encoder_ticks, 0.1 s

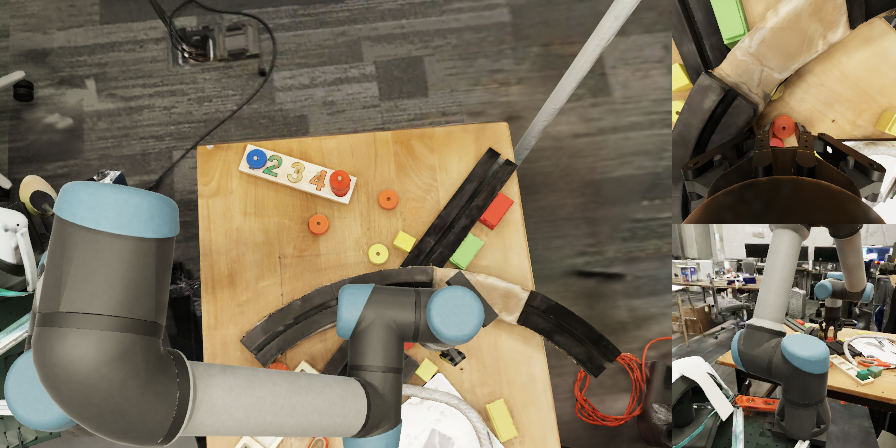R joints -197 -65 109 -135 -90 -42, 576 -33 20, 0 0 -100, 43 -90 0, 35. Camera 394 -101 1181, 6 25 -97, 98 -22 0
-190,1313,3292,515,1023,1567,35

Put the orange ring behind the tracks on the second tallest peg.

-190,1303,3288,529,1023,1567,0
